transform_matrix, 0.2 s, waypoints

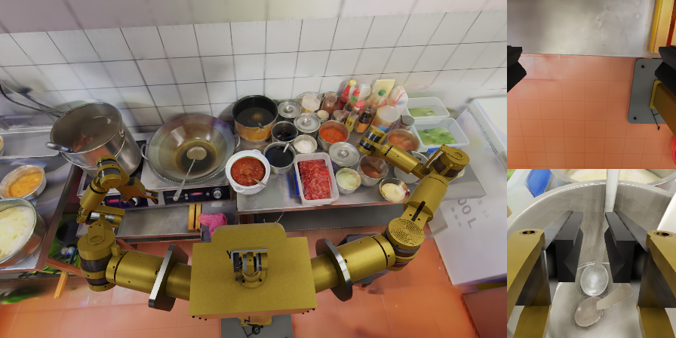R 462 -810 342, 6 -88 -48, -100 -5 -4, 17. L 359 483 276, 2 -1 -100, 3 -100 1, 91. Camera -181 -10 1428, 52 -1 -85, -5 -100 -2
right matrix: -0.007 -0.998 0.065 0.462 -0.478 -0.054 -0.876 -0.810 0.878 -0.037 -0.477 0.342; gripper: 0.017
left matrix: 0.999 0.025 0.019 0.359 0.025 -1.000 -0.008 0.483 0.019 0.009 -1.000 0.276; gripper: 0.091

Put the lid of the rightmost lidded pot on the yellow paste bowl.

right matrix: -0.005 -0.998 0.065 0.461 -0.477 -0.055 -0.877 -0.804 0.879 -0.036 -0.475 0.353; gripper: 0.018
left matrix: 0.999 0.026 0.020 0.359 0.026 -1.000 -0.010 0.483 0.020 0.010 -1.000 0.276
